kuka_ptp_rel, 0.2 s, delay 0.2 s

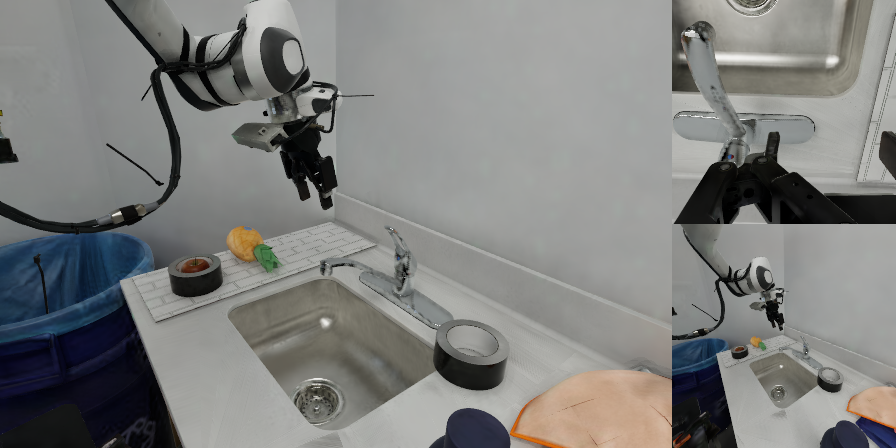R joints 1 18 19 -108 -18 136 39, 642 197 217, 22 -5 -97, 14 99 -2, 74. Camera 165 -341 455, 65 66 -37, 71 -70 -1

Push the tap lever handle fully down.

PTP_REL {A1 -0.74, A2 0.67, A3 -0.64, A4 0.87, A5 -0.48, A6 0.55, A7 -0.73}
GRIP(73.6)
